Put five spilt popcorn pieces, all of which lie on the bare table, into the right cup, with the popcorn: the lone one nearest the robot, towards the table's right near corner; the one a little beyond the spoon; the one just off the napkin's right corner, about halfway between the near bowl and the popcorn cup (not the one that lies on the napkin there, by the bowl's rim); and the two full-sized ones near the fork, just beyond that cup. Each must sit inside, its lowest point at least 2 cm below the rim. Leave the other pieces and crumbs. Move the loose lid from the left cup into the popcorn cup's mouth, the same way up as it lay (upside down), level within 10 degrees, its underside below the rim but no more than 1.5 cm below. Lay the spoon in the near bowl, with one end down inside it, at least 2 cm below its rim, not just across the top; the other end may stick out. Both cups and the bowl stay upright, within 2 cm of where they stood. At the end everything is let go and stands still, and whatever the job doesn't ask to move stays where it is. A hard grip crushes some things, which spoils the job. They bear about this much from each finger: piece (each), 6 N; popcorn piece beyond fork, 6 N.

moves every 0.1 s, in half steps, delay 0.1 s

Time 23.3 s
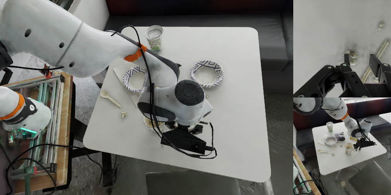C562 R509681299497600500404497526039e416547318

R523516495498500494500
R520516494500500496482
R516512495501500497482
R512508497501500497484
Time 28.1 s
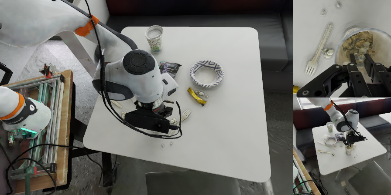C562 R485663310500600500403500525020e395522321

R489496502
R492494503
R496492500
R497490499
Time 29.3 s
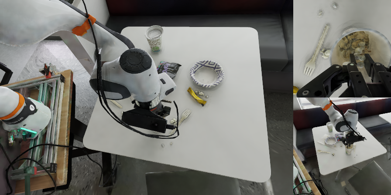C562 R483662310500600500403500526020e394521321

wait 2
R501502502501500502506
R501502502501500502506
R500502500501500502505
R500502500
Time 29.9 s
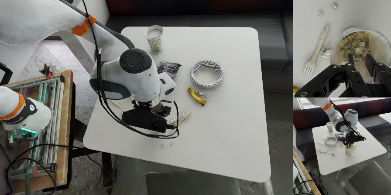C562 R483662310500600499403500526026e394521321

R501488502
R501474502
R499446517500496500500
R496420531500490500500
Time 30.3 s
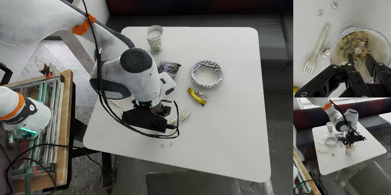C562 R483661311500600500403500526026e393520321

R485424571500480500508
R475436603500470500508
R468484617502466499506
R462526619501464502500
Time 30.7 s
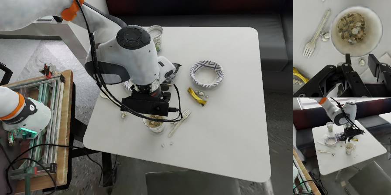C562 R483652320500600499401500516035e388517323

R466572585501472502500
R482600554501478497500
R494610525501484497500
R502612511501488497500
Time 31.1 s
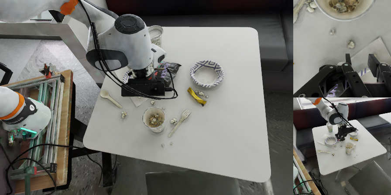C562 R477659335498600500400498504035e389518327

R509594506501490497500
R513578506502492496500
R516552506504494495500
R520536506504494495500
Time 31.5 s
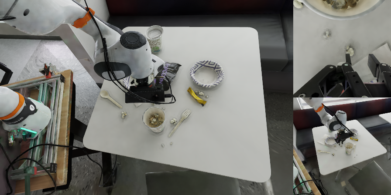C562 R475673335497600498400497501035e396523329

R519520504504494495500
R519512504504496495500
R517508504504496495500
R515508505504496495500
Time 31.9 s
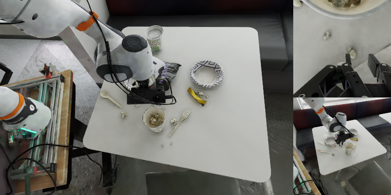C562 R476675336498600498400498501035e398525329

R515508505505496497500
R514508503505496497500
R511508502505496497500
R508506502
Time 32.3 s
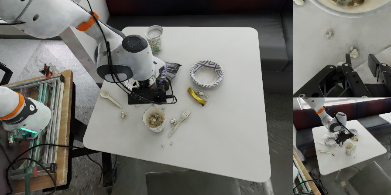C562 R477675336499600498400499499035e398526329

R504504502
hold
hold
hold
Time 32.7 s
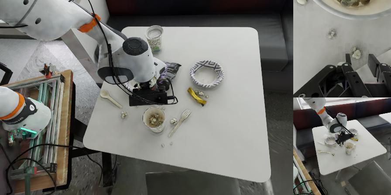C562 R478677336500600500400500498035e399526328

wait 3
R499506498498504501500
R499512498
R501522497498508501500
R502528496498510501500
R504532495497512499500
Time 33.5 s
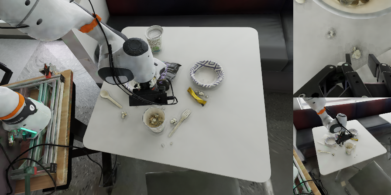C562 R478678336499600500400499499035e400527329

R504530495497514499500
R504524495497512499500
R505518497497510499500
R505510497497508499500
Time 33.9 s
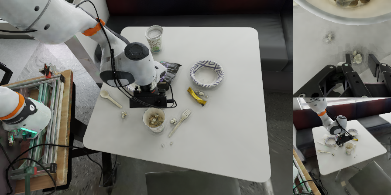C562 R478682336499600500400499502035e402529329

R505504497497508499500
R503502498497508499500
R503502498497506499500
R502502499497504499482
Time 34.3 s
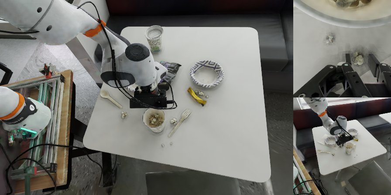C562 R478682336499600500400499504035e403530329

R500502500498502501482
R500502500500502500485
R500500500500500500495
hold
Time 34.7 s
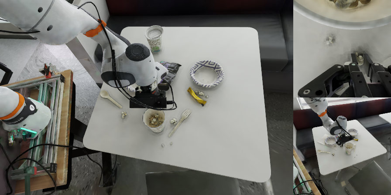C562 R478682336499600500400499506016e403530329

hold
R499488498
R500476500
R499438498
R497404499
R491362501
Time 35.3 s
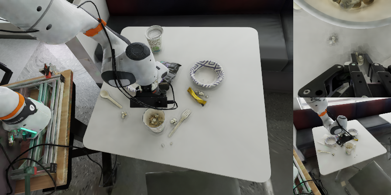C562 R480680336501600500400501506016e402529329

R483334499
R480332480
R474342459
R472390430
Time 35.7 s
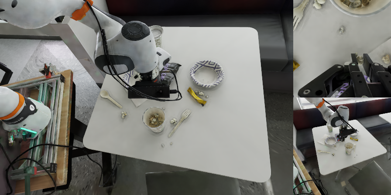C562 R483660336501600501400501506016e393521327

R474432410
R475466397499496506500
R476486421499494506500
R480494423499492506500
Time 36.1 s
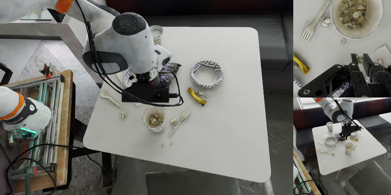C562 R483649324502600500400502509016e386515323

R482496424500492504500
R488498420500492504500
R488514425500492504500
R490528440500494504500
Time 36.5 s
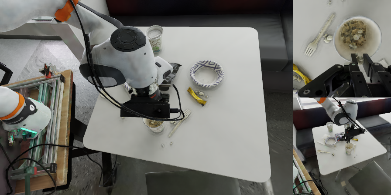C562 R483649312502600499400502509016e386516320

R493536455500494504500
R498532471502492503500
R503530482503492501500
R504526488503494501500
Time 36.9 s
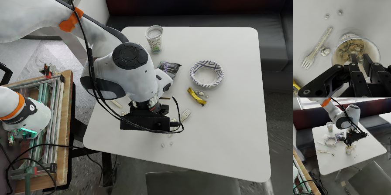C562 R482654305499600498400500508016e389517319

R505524492504494500500
R504522495504494500500
R504520495504494500500
R503514498504496500500
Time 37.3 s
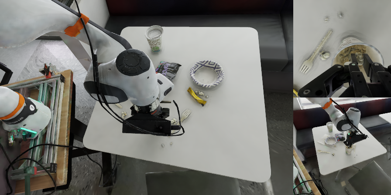C562 R482658304499600498400499508016e391519319

R504514500504496500500
R504514500504496500500
R503510501503496498500
R503508501505494497500
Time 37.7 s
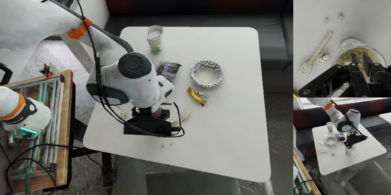C562 R482660304499600498400499508016e393520319

R501504502506494498500
R499500503504496500500
R499500503504496500500
R499498503504496500500
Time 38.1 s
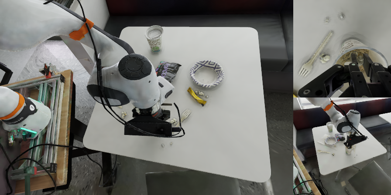C562 R482661304499600498400499508016e393520319

R500498500504496500500
hold
hold
hold
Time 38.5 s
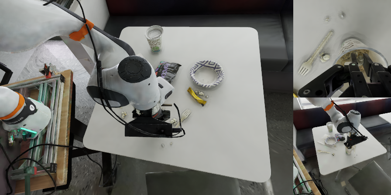C562 R482661304499600499400500506016e393520318

R499498503
R499498503
hold
hold
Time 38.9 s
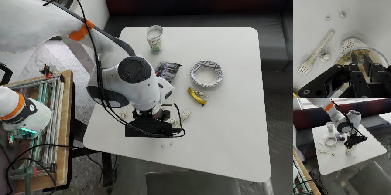C562 R482661304500600500400500506016e393520318

hold
R498498501500500500506
R498498501500500500506
R498498501500500500505
hold
R497482502
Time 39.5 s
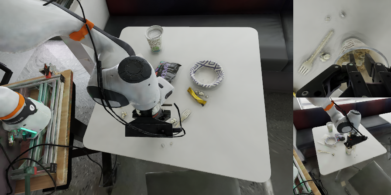C562 R482661304500600500400500506022e393520318

R497466502
R473442513500502500500
R446424523501506502500
R396436545499510503520
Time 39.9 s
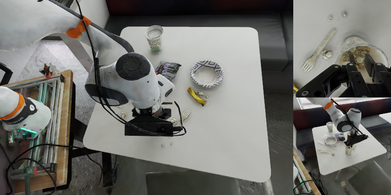C562 R483657304501600500400501506023e390518318

R353454562499514503520
R326494572498516504517
R320526574497518502508
R344562561497516499500
